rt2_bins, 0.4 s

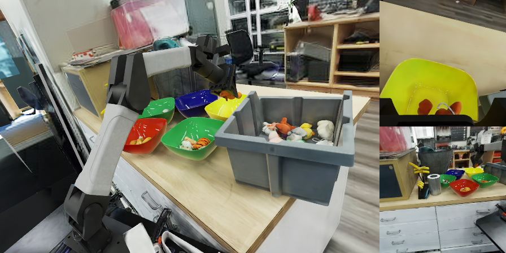R 601 -126 131, 67 -31 -67, -24 -95 19, 45. Camera -103 -418 437, 71 52 -46, 48 -85 -22

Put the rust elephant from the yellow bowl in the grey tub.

0 95 122 159 136 136 136 118
